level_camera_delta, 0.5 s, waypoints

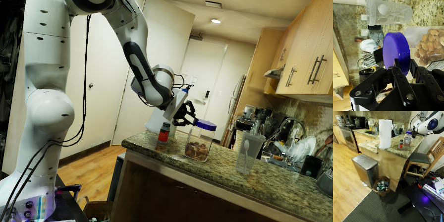R 182 181 1009, 88 36 30, -35 93 -11, 25. Camera 351, 4 16 99, 97 -26 0

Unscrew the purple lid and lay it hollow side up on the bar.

R497467499501501497475
